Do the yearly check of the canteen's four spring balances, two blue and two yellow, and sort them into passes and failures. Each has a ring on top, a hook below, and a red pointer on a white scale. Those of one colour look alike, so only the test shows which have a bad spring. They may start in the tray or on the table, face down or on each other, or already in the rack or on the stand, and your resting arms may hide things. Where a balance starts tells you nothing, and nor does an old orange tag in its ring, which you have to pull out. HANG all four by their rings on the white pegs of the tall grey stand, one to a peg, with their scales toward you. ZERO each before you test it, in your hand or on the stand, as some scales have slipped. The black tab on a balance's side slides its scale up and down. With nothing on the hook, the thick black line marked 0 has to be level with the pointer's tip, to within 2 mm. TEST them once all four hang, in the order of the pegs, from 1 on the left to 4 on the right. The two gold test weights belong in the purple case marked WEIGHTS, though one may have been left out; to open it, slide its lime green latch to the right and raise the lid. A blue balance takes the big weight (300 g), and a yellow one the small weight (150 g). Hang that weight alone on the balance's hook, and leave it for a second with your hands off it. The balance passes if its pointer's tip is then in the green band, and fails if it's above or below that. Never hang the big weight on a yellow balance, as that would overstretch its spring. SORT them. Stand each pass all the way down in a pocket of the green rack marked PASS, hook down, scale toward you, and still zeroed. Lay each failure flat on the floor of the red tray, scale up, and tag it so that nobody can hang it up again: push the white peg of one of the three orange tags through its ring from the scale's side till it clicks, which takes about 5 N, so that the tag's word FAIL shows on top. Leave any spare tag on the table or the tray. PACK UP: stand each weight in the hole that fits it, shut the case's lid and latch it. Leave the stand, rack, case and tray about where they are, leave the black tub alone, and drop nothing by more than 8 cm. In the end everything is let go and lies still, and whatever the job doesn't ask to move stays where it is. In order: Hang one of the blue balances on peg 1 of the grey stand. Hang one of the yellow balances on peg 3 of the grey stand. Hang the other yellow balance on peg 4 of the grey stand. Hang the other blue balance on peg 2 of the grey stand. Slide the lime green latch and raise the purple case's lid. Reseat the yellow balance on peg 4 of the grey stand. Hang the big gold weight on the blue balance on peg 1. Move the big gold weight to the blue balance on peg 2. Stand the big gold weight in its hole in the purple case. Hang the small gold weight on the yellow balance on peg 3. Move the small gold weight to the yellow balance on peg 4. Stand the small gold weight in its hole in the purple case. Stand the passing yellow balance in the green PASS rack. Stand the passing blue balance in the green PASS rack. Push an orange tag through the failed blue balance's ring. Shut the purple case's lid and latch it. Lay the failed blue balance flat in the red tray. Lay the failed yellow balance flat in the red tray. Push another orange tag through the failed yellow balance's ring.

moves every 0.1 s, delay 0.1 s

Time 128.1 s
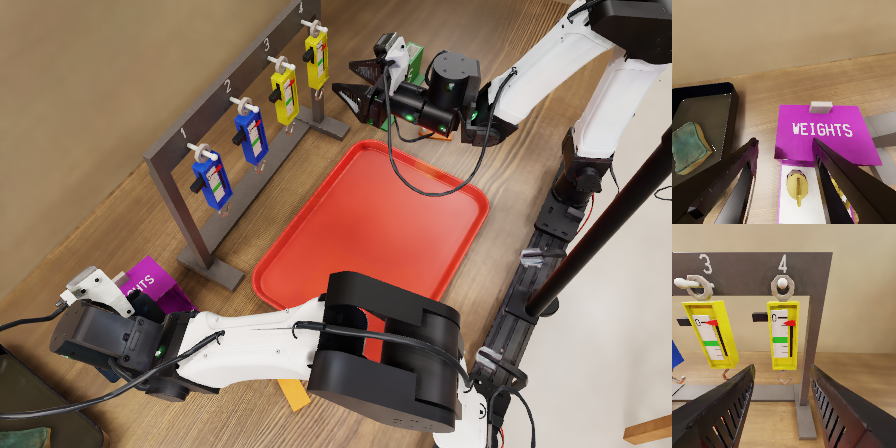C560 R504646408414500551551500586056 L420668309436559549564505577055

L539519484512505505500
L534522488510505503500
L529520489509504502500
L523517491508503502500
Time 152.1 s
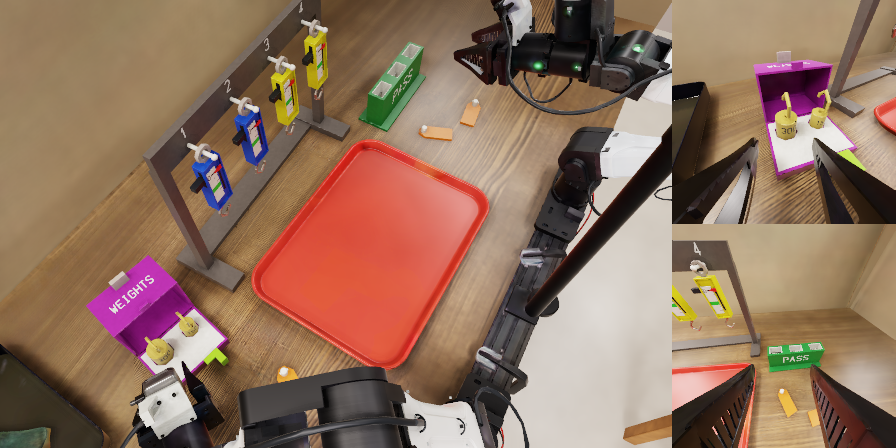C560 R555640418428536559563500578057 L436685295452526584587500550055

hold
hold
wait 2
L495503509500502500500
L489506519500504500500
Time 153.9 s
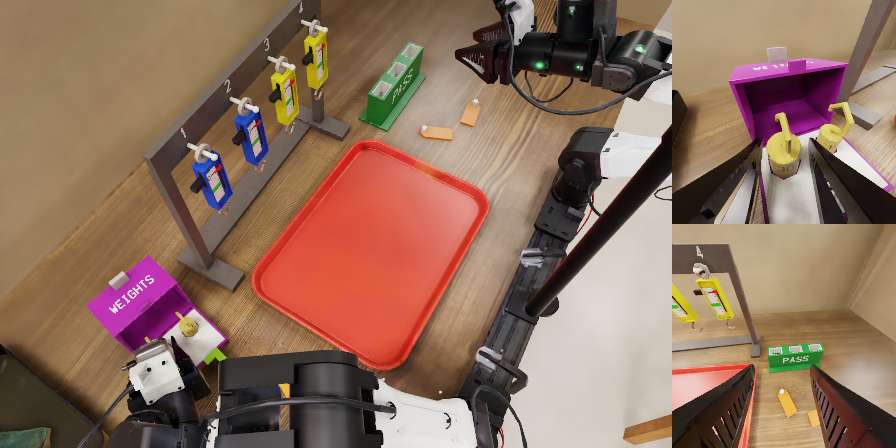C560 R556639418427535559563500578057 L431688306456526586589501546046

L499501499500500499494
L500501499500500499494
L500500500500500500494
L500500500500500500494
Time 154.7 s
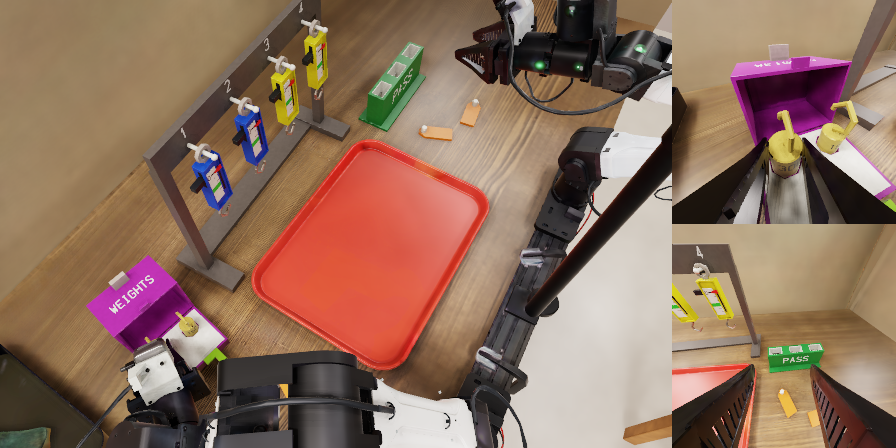C560 R556639418427535559563500578057 L430688306456526586589500546032

L500500500500500500495
L500486499500500501507
L499472499500500503500
L500460500500500503500
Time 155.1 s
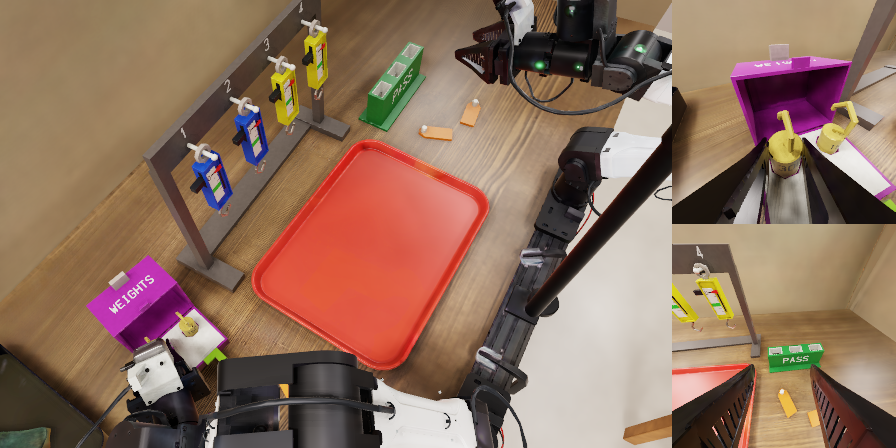C560 R556639418427535559563500578057 L430688306456527586589499546032

L500448501500500505500
L506432510501498508500
L512422519501496509500
L521434529502494507500
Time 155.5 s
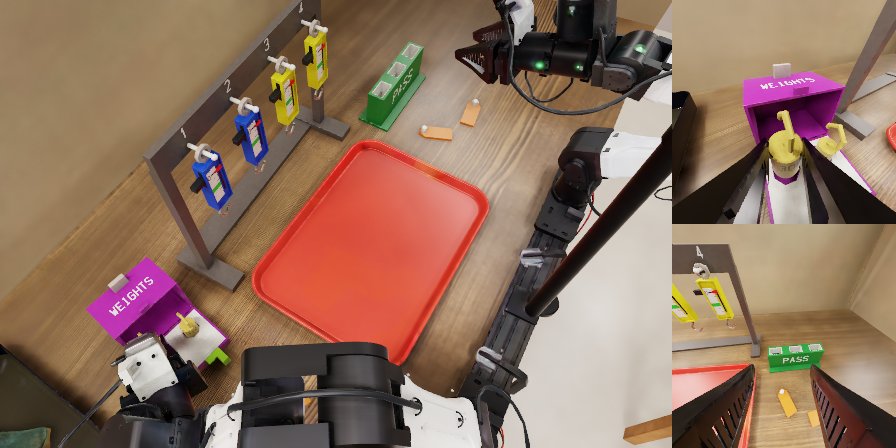C560 R556639418427535559563500578057 L431679307453529583587498550032

L524450533502492504500
L525466531502489501500
L524477529502487500500
L521480529502486502500
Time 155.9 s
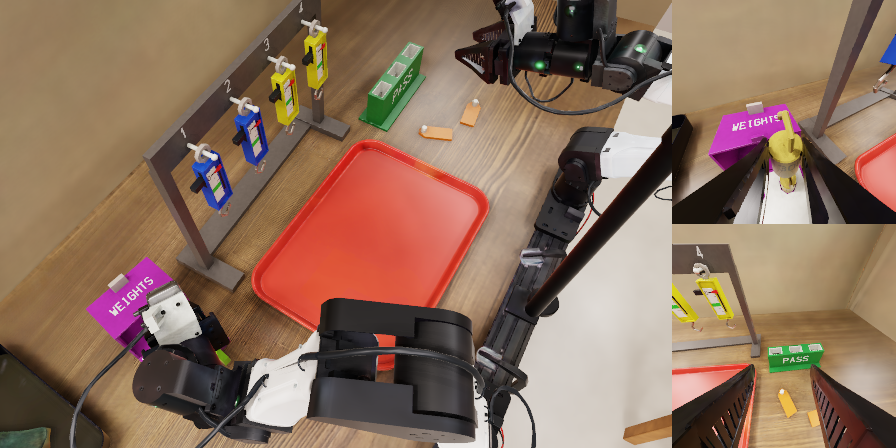C560 R556639418427535559563500578057 L440668319448528580584500554032

L520482528502486503500
L512483517502489503500
L512484515502488503500
L514484519502487504500
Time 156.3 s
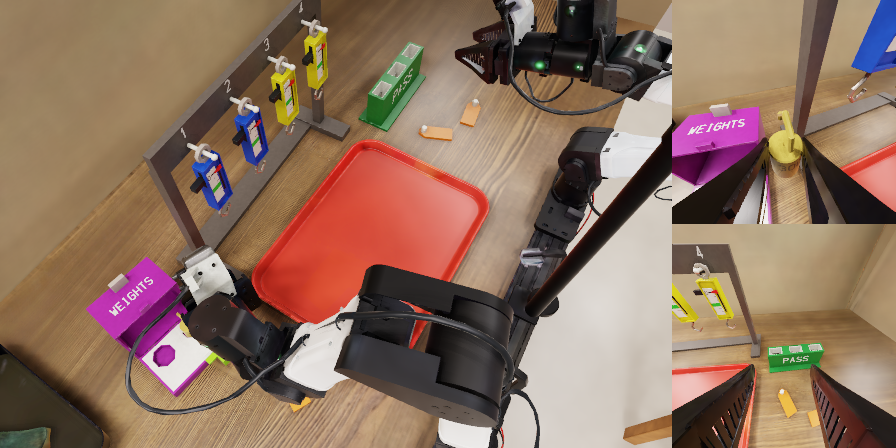C560 R556639418427535559563500578057 L448670329441531574578499562032

L519485525503486505500
L514484518503490505500
L511485514503488504500
L512486517503486505500
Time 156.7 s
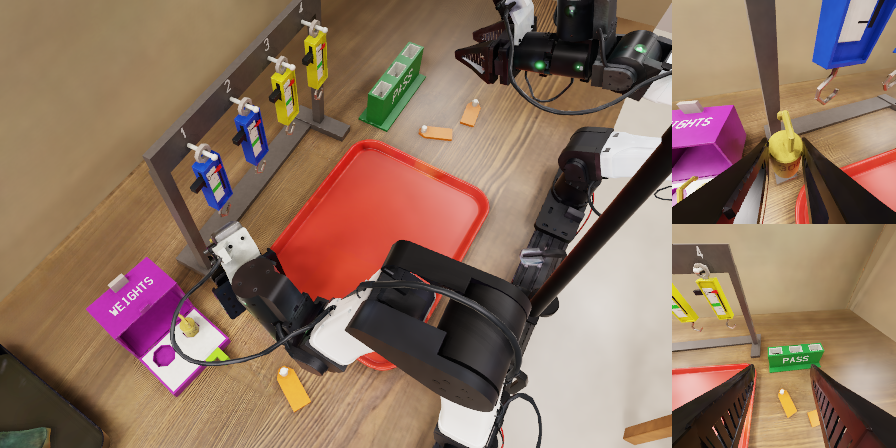C560 R556639418427535559563500578057 L455671338437532571575499567032

L517487524504485505500
L512488516504488504500
L507494514503486503500
L505497518503484502500
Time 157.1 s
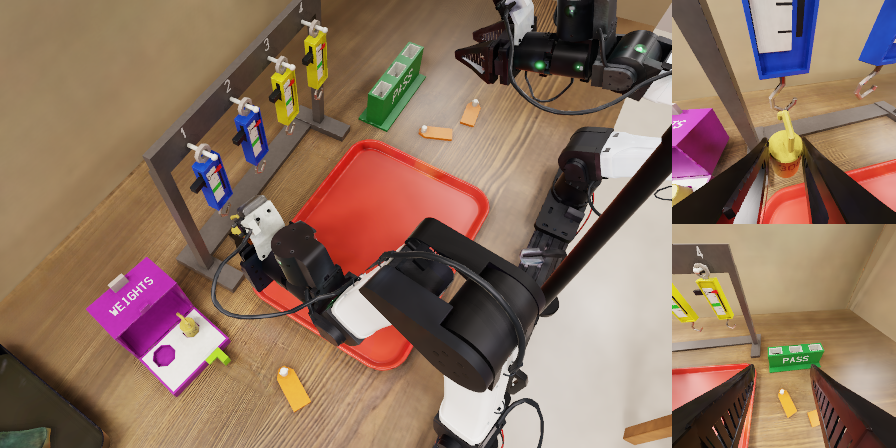C560 R556639418427535559563500578057 L462671348431530566570501572032

L508496527503484503500
L502486522505487504500
L489479519506486505500
L482479518506486505500
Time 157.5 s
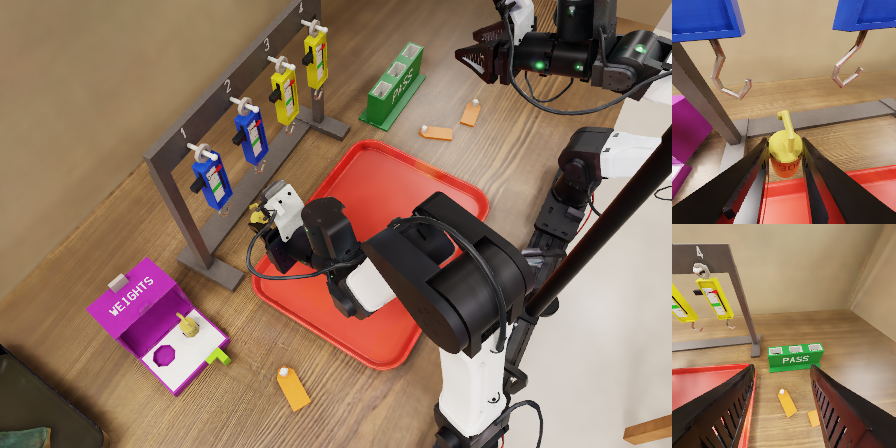C560 R556639418427535559563500578057 L467675357425532558562502578032

L480481519506486505500
L486482519505489504500
L488482515505491504500
L489479505505493504500
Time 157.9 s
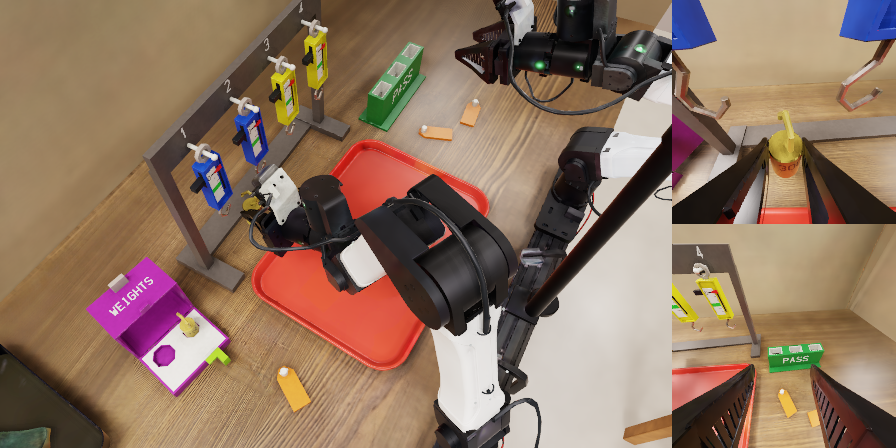C560 R556639418427535559563500578057 L463676363420531551555502584032

L489479498505494504500
L490479494505496504500
L490478493505497504500
L490478492505497504500
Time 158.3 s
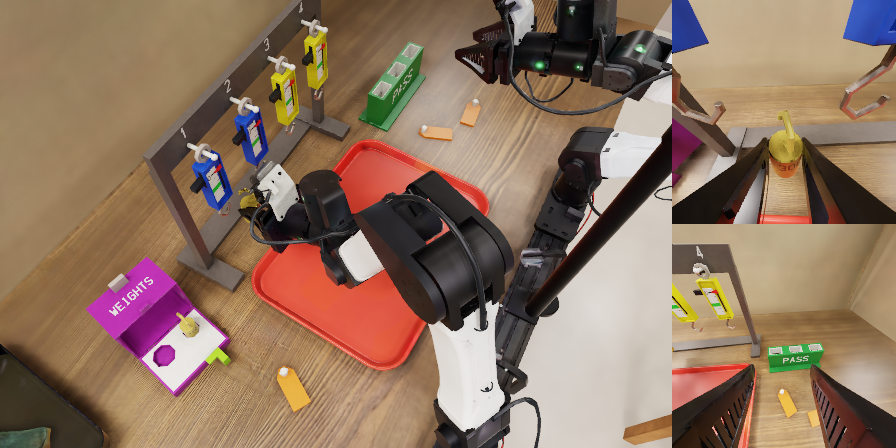C560 R556639418427535559563500578057 L463676363419531550553503585032

L490477490505497504500
L493477492505498504500
L495478495505499504500
L497478496505500504500
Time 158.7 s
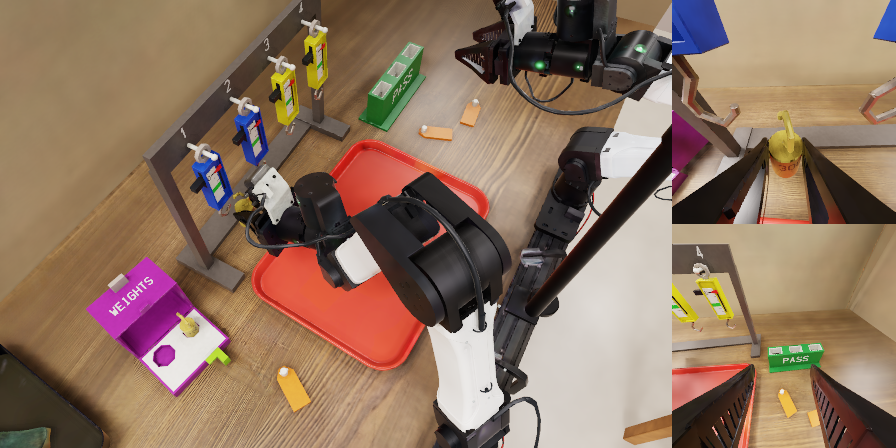C560 R556639418427535559563500578057 L461676361418531548551503586032

L497477497505500504500
L497477497505499504500
L497477497505499504500
L498478497505499503500
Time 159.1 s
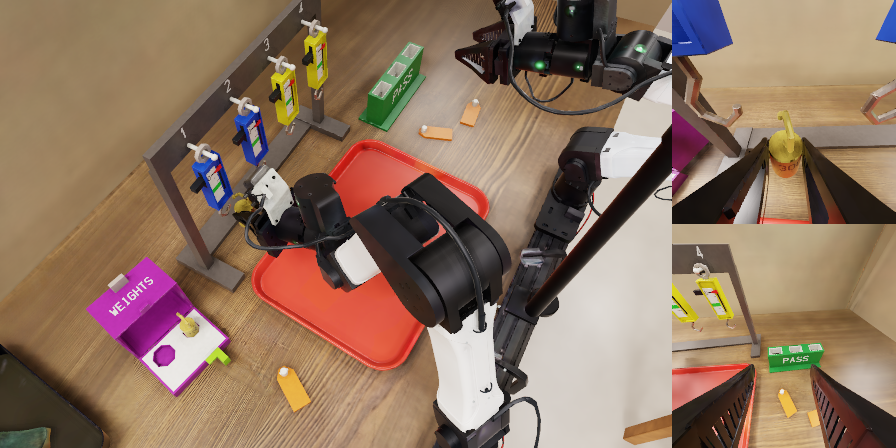C560 R556639418427535559563500578057 L461675361418530548551502586032

L498483498504500503500
L499491499
hold
L501503500
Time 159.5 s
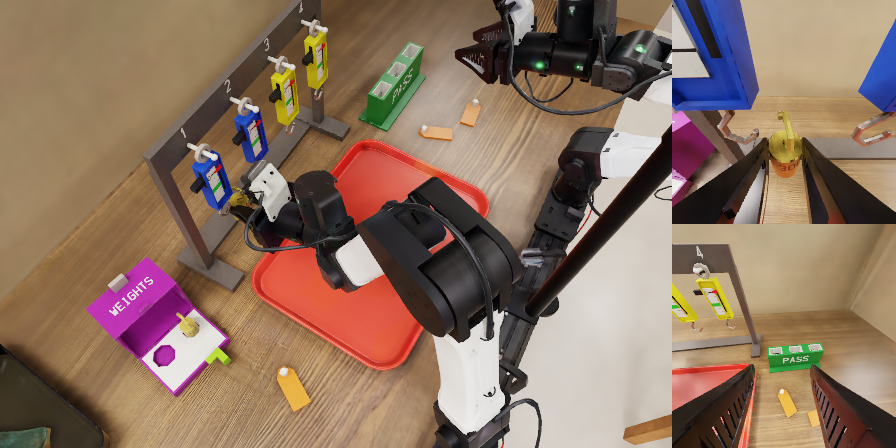C560 R556639418427535559563500578057 L460669360417525549550500586032

hold
hold
L499501496498499498500
L497501492498499497500
L496499493
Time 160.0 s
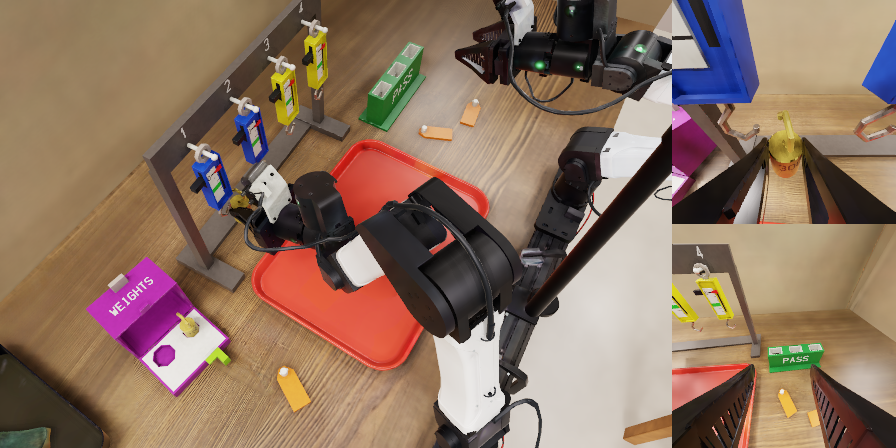C560 R556639418427535559563500578057 L460671360417528548551501586032

L497496497
L500498500
hold
hold
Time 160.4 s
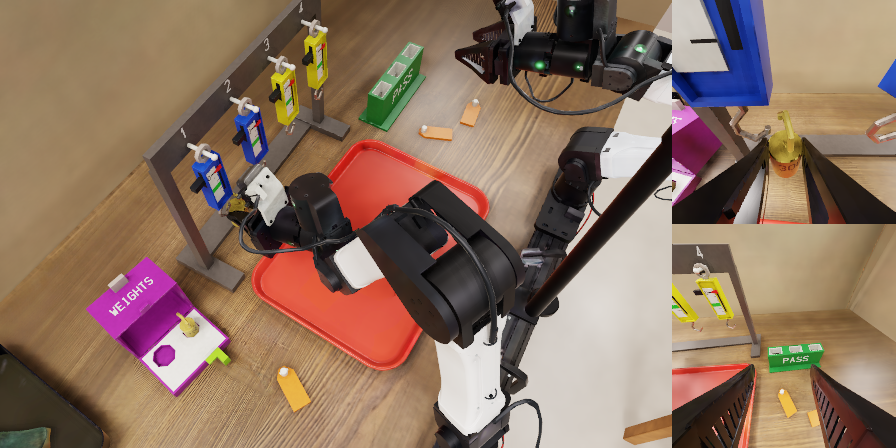C560 R556639418427535559563500578057 L459670358417528548550501587032

hold
hold
hold
hold
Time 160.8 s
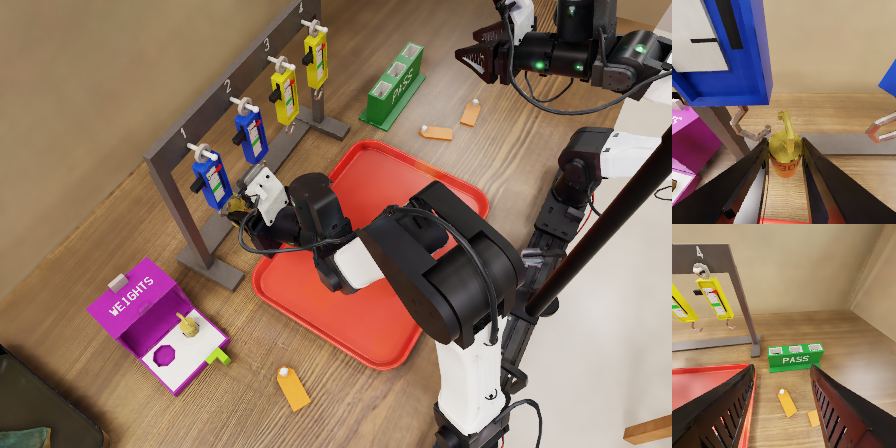C560 R556639418427535559563500578057 L459670358417529547550501587032

hold
L497500494
L493500488
L490501484
L489500483
L494499490
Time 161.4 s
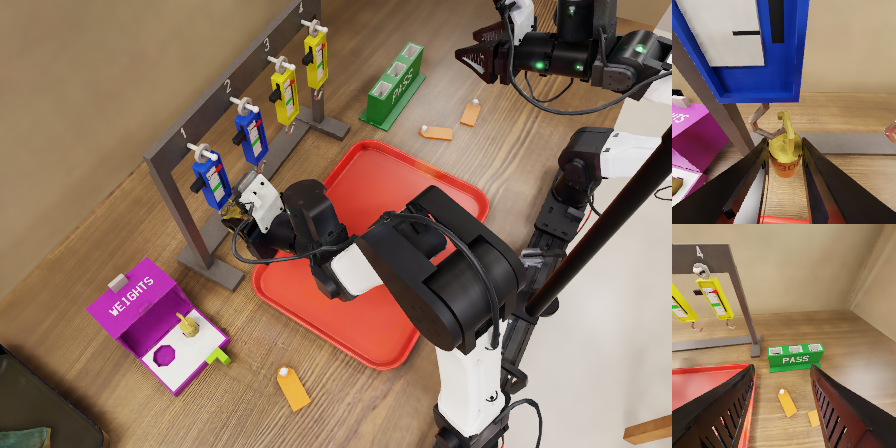C560 R556639418427535559563500578057 L456671354417530547549499587032

L497498497
L499505501
L499513500
L499516499
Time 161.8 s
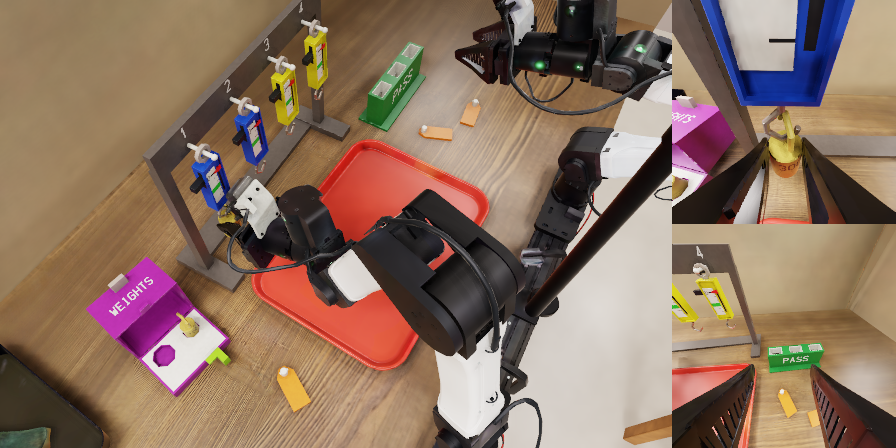C560 R556639418427535559563500578057 L456669353417527548549498587032

L500529498495500499500
L500532498495500498500
L500533498495500498500
L501530498495500498500
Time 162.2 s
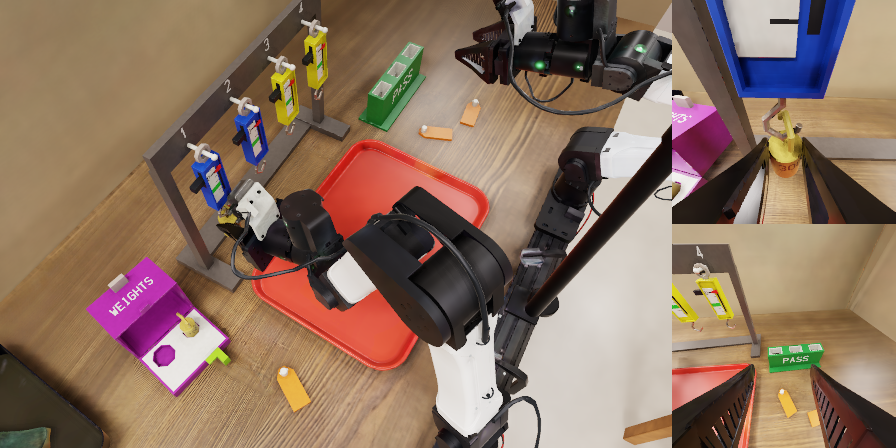C560 R556639418427535559563500578057 L455672354416525548549497587032

L501527498495500498500
L501526498496500499500
L501526499496501499500
L502528498495501498500
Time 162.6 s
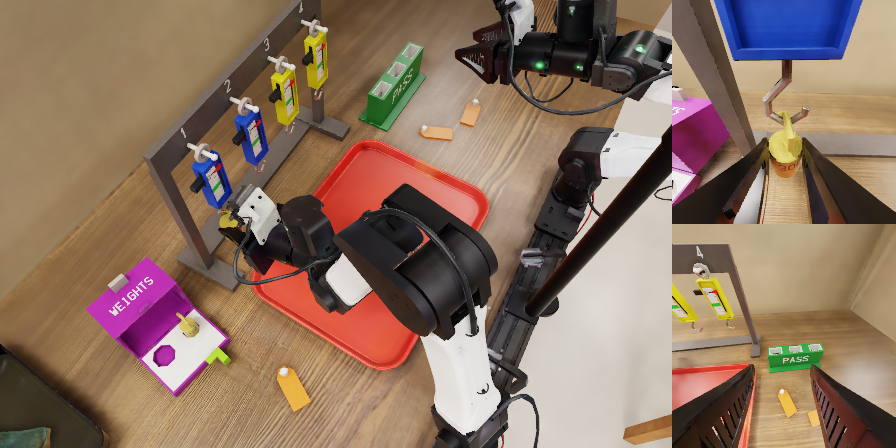C560 R556639418427535559563500578057 L455675354416525549549497587032

L502527498495501498500
L502524497495500498500
L502523497494500498500
L502521497494500498500
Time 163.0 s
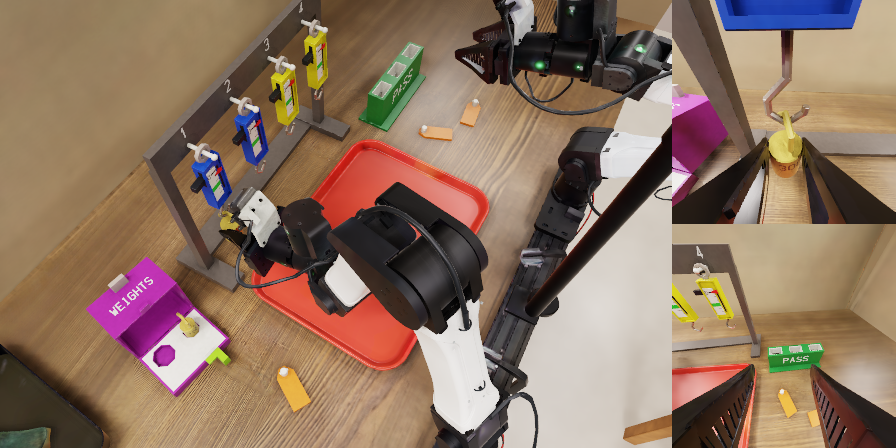C560 R556639418427535559563500578057 L455676354416525549549497587032

L502521497495500498500
L503521497495501498500
L502519498495501498500
L502514498496500498500
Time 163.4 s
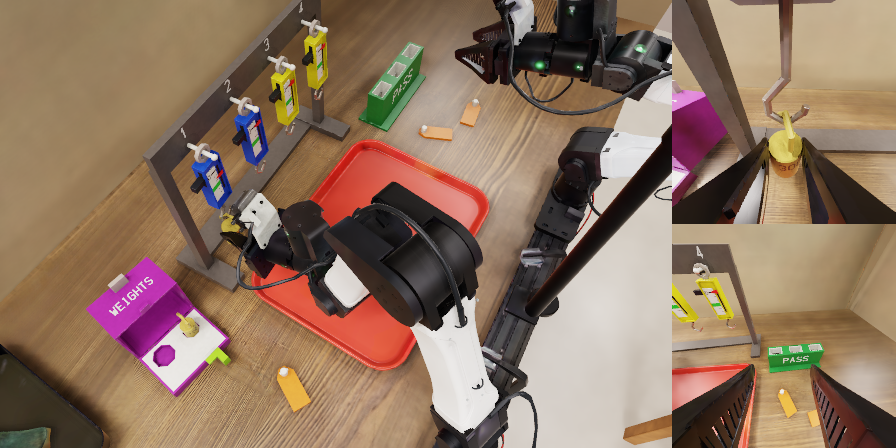C560 R556639418427535559563500578057 L455679354416526548550499587032

L501509498
L501505498
L501504499
L501504499
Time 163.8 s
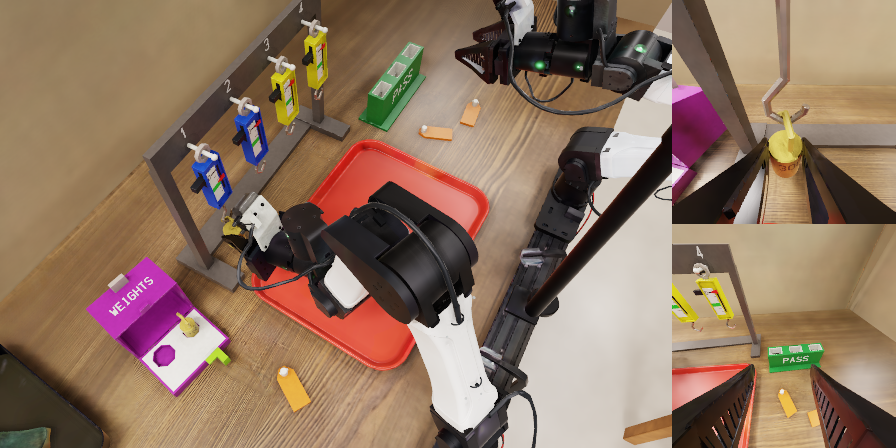C560 R556639418427535559563500578057 L456681354417527548550500587032

L501503499
L501503499
L501502499
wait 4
L500500500500500500524
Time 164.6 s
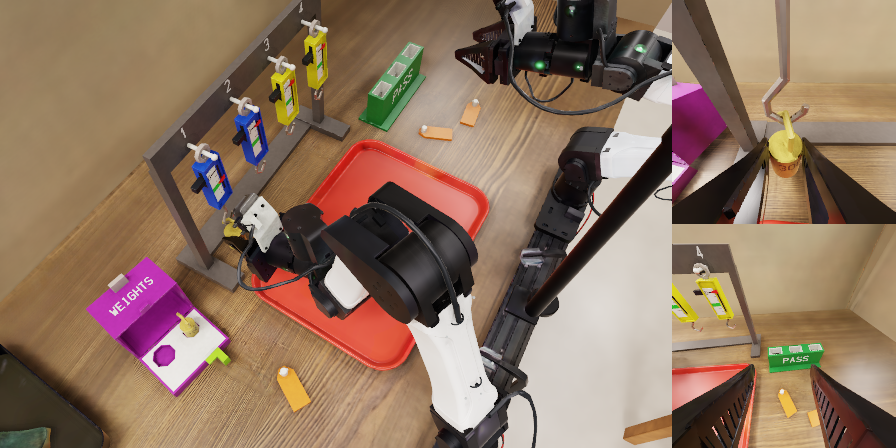C560 R556639418427535559563500578057 L456682353417528548550500587032

L500500500500500500524
L500500500500500500512
hold
hold
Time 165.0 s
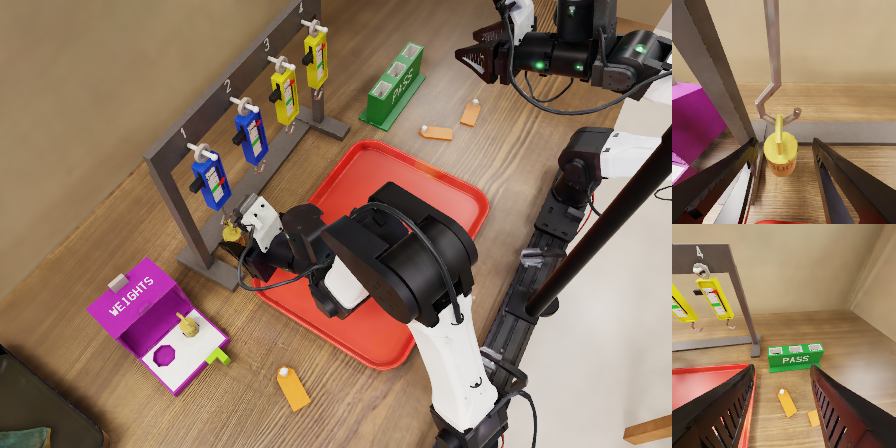C560 R556639418427535559563500578057 L456682353417528548550500587055

hold
L509496495
L519492490
L520472487
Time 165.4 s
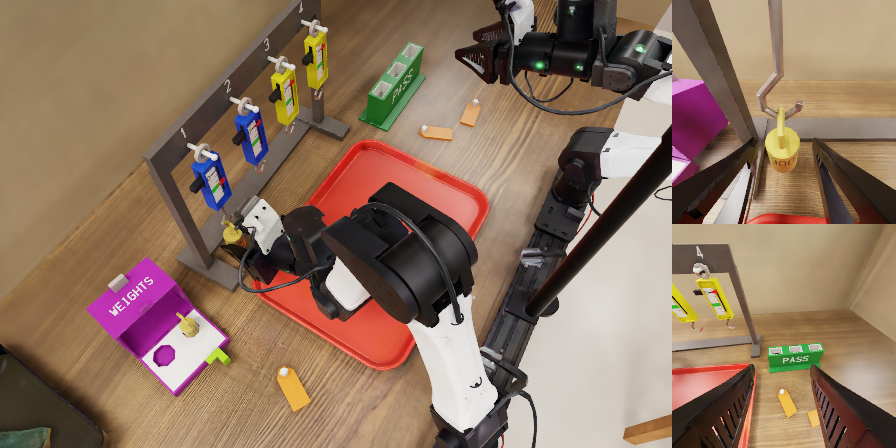C560 R556639418427535559563500578057 L459685350418532547550502587055

L517445492504500504500
L510433496507499506500
L506436498507499506500
L504455498505499504500
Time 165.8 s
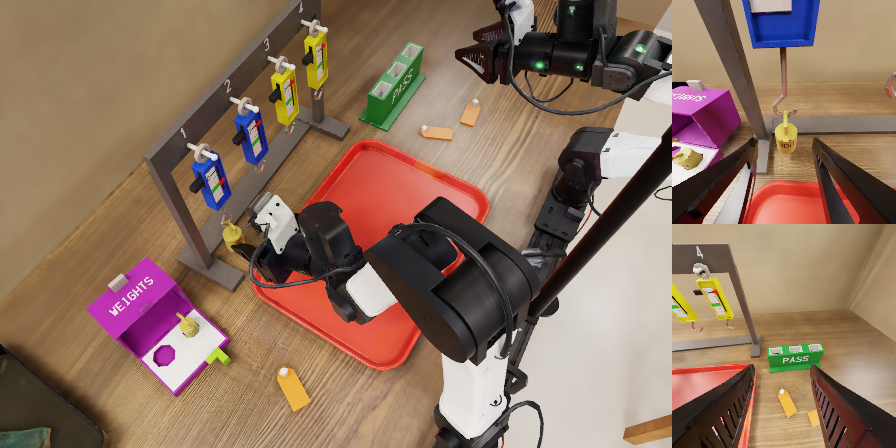C560 R556639418427535559563500578057 L463671348417531547550502587055

L503465499504500504500
L502476501504500503500
L501482502503500503500
L501485502503500503500
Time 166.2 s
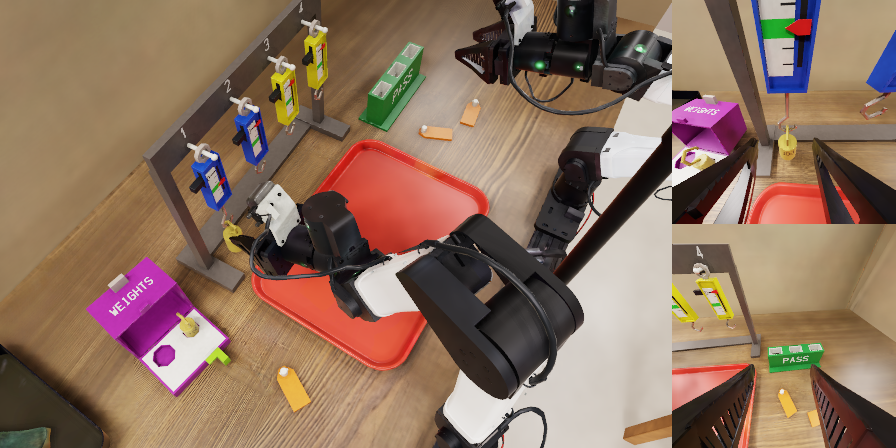C560 R556639418427535559563500578057 L464666347417529547550502587055

L500486502503500503500
L500486502503500502500
L500486502503500502500
L500487502503500502500
L500491502
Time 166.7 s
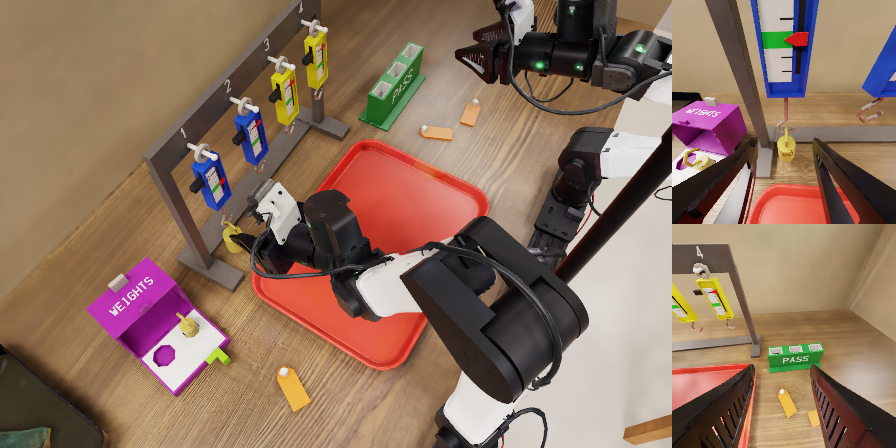C560 R556639418427535559563500578057 L464664347417528548550501587055

L500495501
L499496501
L499496501
L499498501
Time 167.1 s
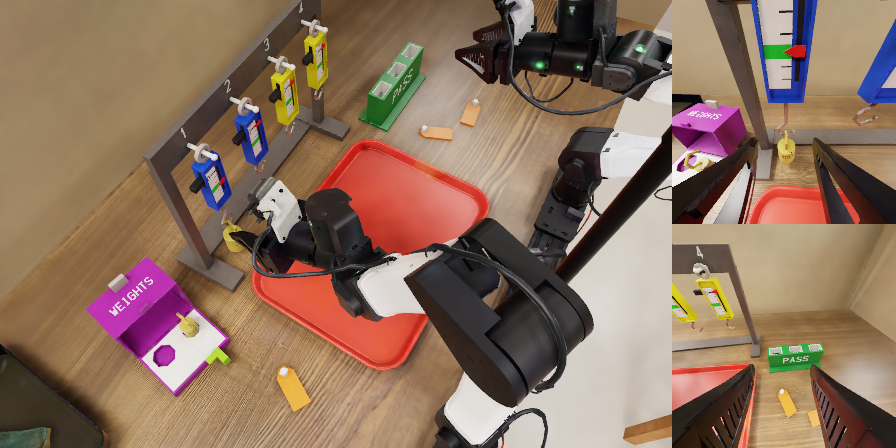C560 R556639418427535559563500578057 L464663347416527548550501587055

L499498501
L499498501
L499498501
L499498501
L499498501
L499498501
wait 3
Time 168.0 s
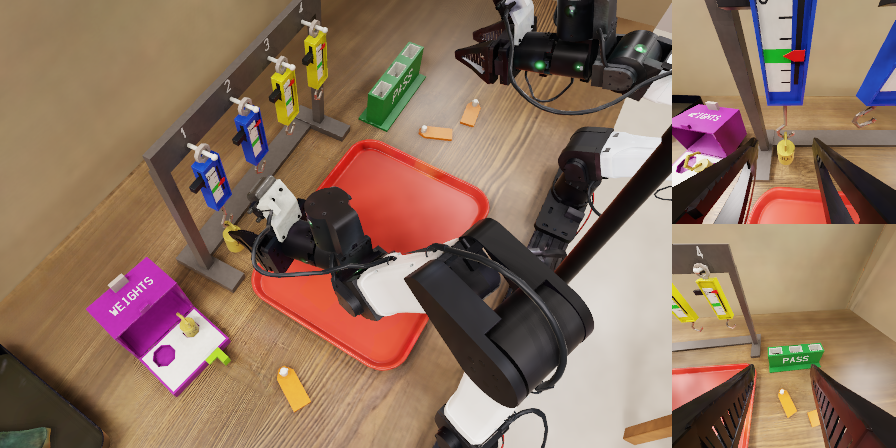C560 R556639418427535559563500578057 L464662347416527548550500587055

hold
L495514498499499500500
L491529496499498499500
L490541495497498497500
L491553495494498496500
L492553496496499497500
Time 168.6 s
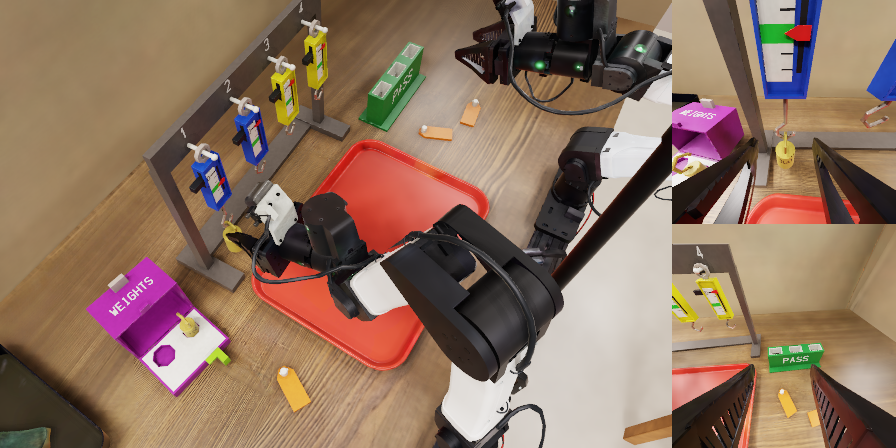C560 R556639418427535559563500578057 L462668348415524547549499587055

L493556497496500497500
L488552500495500496500
L483545505496501496500
L482530506497501498500
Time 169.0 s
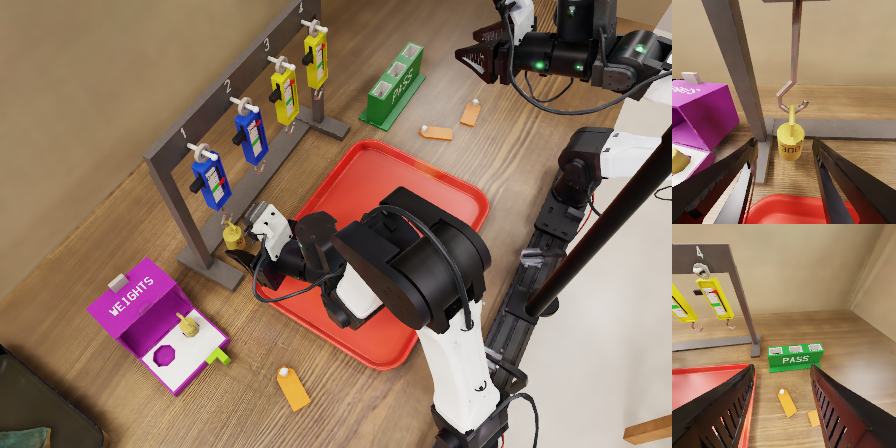C560 R556639418427535559563500578057 L458681349415526545547500588055

L485523505498502498500
L495510507499503499500
L503501510500504501500
L506502507499504500500
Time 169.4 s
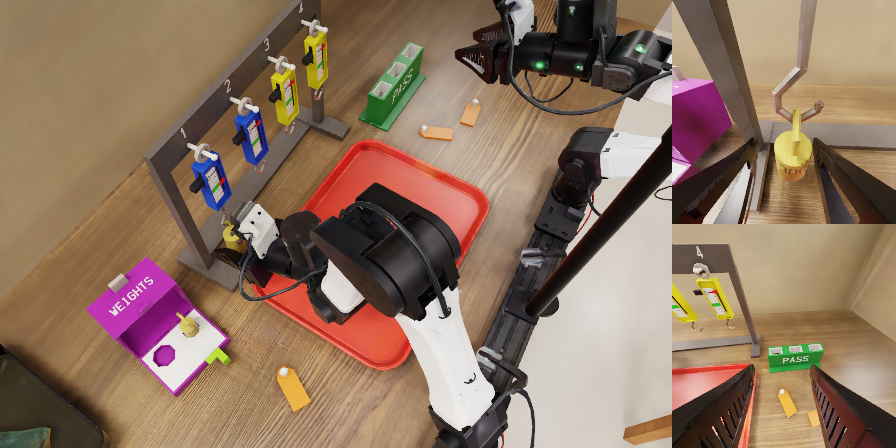C560 R556639418427535559563500578057 L453683352415525545547499588055

L505504504498503500500
L504504503498503500500
L504504502498503500500
L504504502498503500500
L504504502498503500500
L503504502
